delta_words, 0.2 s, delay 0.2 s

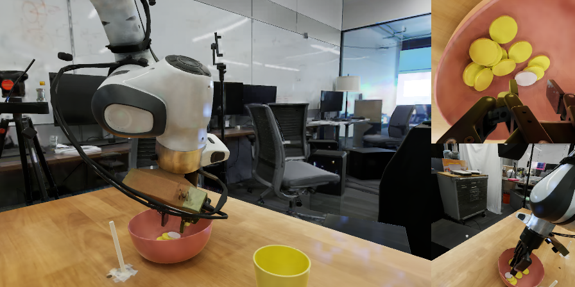R -93 250 547, -15 91 40, -94 -26 23, 40. Camera 296, 0 14 99, 100 2 0

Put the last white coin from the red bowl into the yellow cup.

R right 2 down 1 away 2 tipaway 0
